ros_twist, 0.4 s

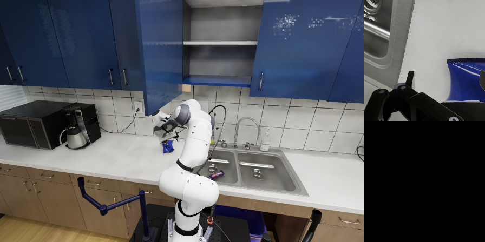R 676 241 311, 34 -26 -90, -28 89 -37, 88. Camera -556 -90 1069, 90 18 -40, 20 -98 0

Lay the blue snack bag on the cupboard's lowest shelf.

twist: {linear: {x: 0.048, y: 0.106, z: 0.010}, angular: {x: 0.10, y: 0.10, z: 0.09}}
gripper: {position: 0.088}
